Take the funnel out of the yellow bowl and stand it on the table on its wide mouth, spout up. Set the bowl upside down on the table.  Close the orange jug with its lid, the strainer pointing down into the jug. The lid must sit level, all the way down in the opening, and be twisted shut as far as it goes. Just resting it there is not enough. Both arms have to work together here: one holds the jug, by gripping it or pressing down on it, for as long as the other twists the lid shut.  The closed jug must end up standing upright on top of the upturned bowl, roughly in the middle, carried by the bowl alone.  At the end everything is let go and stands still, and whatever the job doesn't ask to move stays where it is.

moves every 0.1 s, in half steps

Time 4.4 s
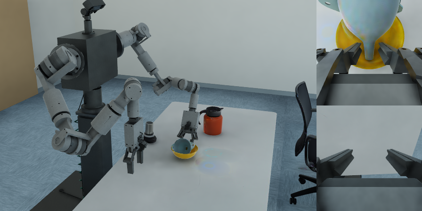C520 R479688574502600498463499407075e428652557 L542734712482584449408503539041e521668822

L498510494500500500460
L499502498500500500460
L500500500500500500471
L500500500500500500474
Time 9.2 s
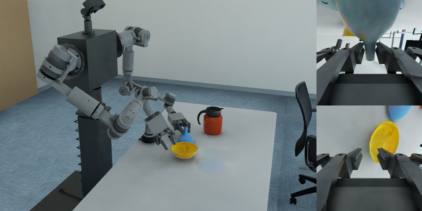C520 R520723698544588516583453530036e456663615 L545722745528509404596498528027e454681844

R524552519500500500492 L498520501
R521548516500500500493e481516524 L500518500499500498490
R517538511e480514522 L500512500e512500510
R512526508 L500506500e508496516
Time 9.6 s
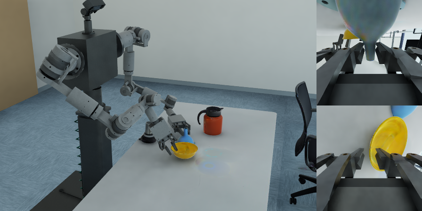C520 R524733700544588516583453530028e453665619 L544725744528508404596497528027e456681844

R508518505
R505508502500500500472 L501500502500500500519
R502502499500500500472 L500500500500500500519
R500500500500500500483 L500500500499500498517
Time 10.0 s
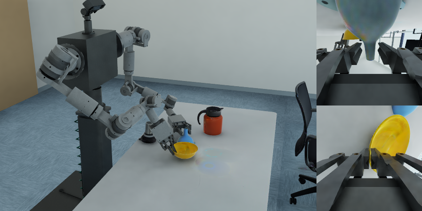C520 R525734701544588516583453530004e453665619 L545725745528508404596496528041e457681845

L500500500500500500505
hold
hold
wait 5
R500488500 L497500514
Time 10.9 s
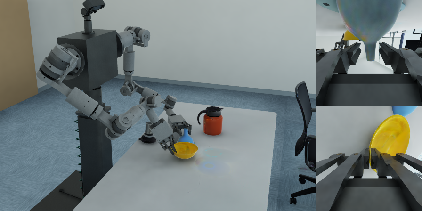C520 R524734701544588516583453530004e453665619 L544726745528508404596497528044e456681845

R500476500 L493498526
R499454498510504503497 L477484547500500494500
R503436497519508506497 L463470563499502485500
R507438489538518511497 L456434525508512459520
